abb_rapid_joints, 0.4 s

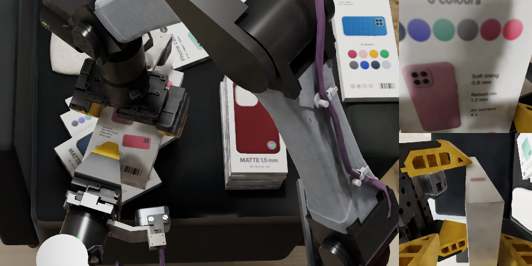R joints 125 188 133 54 57 90, -255 388 220, 37 93 -1, 1 -2 -100, 46. L joints 134 128 68 -38 2 66, -224 445 219, 12 -7 -99, 92 -37 13, 87. Camera -276 10 1229, 13 37 -92, 99 -9 10
T_ROB_R: MoveAbsJ [125.5,188.2,133.2,53.6,57.3,90.2], vmax, fine, tool0;
T_ROB_R: g_MoveTo 45.7;
T_ROB_L: MoveAbsJ [134.4,127.7,67.9,-37.8,1.9,66.3], vmax, fine, tool0;
T_ROB_L: g_MoveTo 87.4;

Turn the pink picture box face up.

T_ROB_R: g_MoveTo 44.3;
T_ROB_L: MoveAbsJ [134.8,125.6,67.0,-36.9,1.9,67.2], vmax, fine, tool0;
T_ROB_L: g_MoveTo 77.0;
